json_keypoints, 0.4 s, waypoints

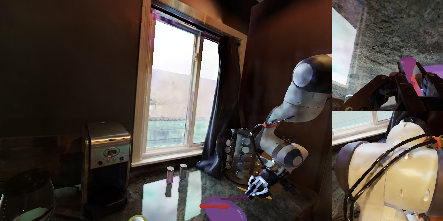R 360 -159 56, 33 49 -81, -83 55 -1, 22. Camera 41 577 528, 86 -51 -10, -50 -86 8
{"arm": {"points": [320.4, -217.0, 152.9, 377.2, -170.3, 55.7, 342.2, -147.1, 55.5]}}

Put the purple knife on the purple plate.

{"arm": {"points": [319.0, -149.5, 165.1, 360.9, -96.6, 65.4, 343.3, -87.1, 65.1]}}
